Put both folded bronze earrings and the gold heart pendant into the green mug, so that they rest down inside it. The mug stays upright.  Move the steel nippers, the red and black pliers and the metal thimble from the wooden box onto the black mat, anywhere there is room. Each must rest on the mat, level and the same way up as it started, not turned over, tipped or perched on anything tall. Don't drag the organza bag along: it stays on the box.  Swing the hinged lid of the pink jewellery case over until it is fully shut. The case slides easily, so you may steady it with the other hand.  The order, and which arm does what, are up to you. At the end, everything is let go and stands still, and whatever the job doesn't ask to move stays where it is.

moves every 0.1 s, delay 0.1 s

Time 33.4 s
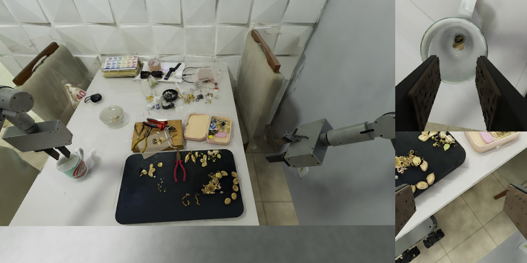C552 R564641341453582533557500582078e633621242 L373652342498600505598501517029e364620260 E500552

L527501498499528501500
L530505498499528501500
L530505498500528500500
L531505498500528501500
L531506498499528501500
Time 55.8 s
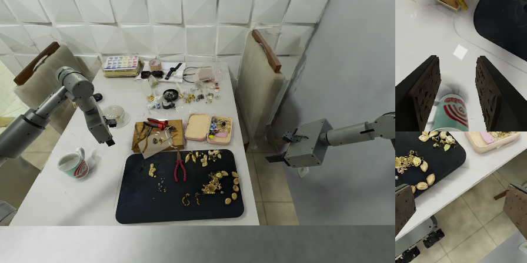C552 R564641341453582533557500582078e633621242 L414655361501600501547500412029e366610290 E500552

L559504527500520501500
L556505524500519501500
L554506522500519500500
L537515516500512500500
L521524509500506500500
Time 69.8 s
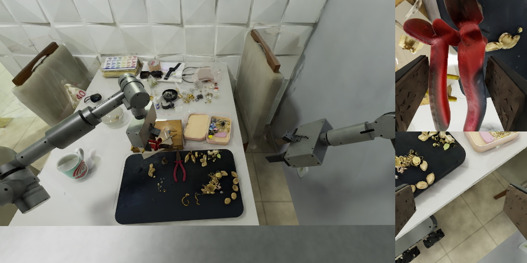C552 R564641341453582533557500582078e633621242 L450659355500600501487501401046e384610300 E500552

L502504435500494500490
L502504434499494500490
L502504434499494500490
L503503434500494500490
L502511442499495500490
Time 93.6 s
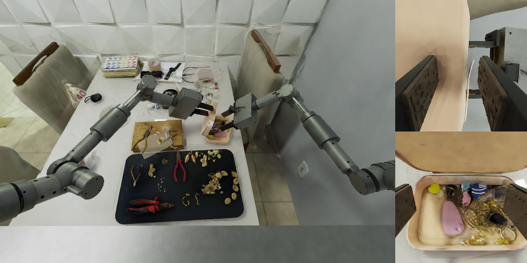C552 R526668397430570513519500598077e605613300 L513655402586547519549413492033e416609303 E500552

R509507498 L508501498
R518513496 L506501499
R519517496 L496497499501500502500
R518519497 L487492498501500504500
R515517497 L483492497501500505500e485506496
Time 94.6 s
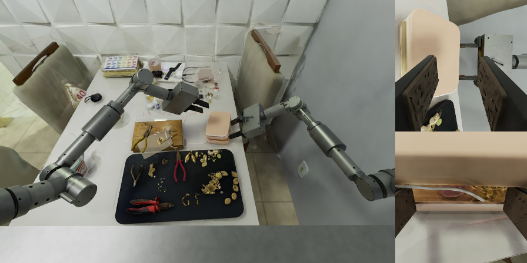C552 R537681395430570513519500598077e609615297 L505648400580557520560421489033e411611301 E500552

R508506499 L483491498501500505500
R508505499 L483491498501500505500
R511501498 L490495499
R514499497 L498500500
R509500498
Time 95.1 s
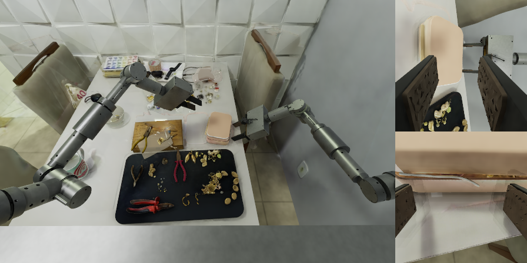C552 R542683394430570513519501598077e611615296 L498643399575563521566426488033e407612301 E500552

R503501500
hold
hold
R506494496
R512487492
R517482489
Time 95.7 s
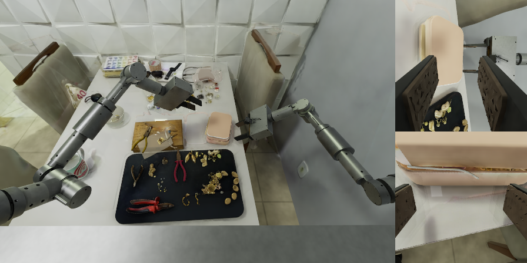C552 R545681393430570513519500598077e614616294 L498643399575563521566426488033e407612301 E500552

R521480486
R520482487
R517484488
R512488491
R508492494
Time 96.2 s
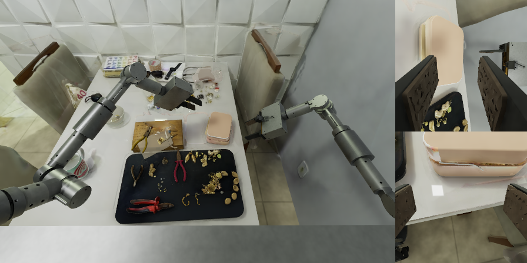C552 R555671386430570513519500598077e621617287 L498643399575563521566426488033e407612301 E500552

R504496497
hold
hold
hold
hold
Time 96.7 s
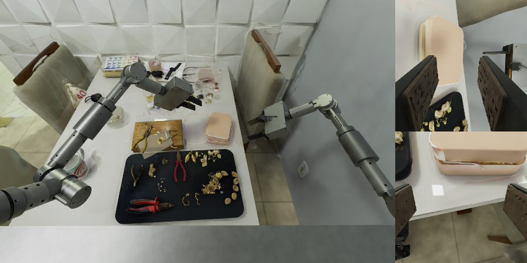C552 R556669385430570513519500598077e623618286 L498643399575563521566426488033e407612301 E500552

hold
hold
hold
hold
hold
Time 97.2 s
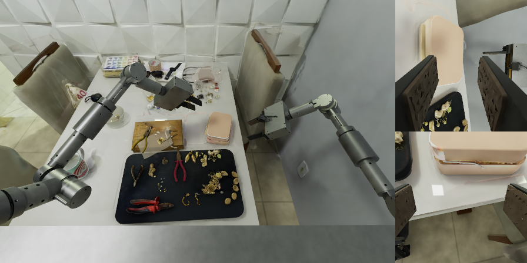C552 R556669385430570513519500598077e623618286 L498643399575563521566426488033e407612301 E500552

hold
hold
hold
hold
hold
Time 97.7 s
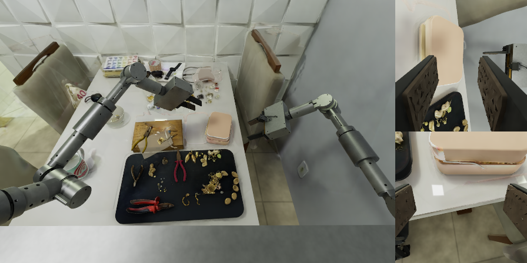C552 R556669385430570513519500598077e623618286 L498643399575563521566426488033e407612301 E500552

done
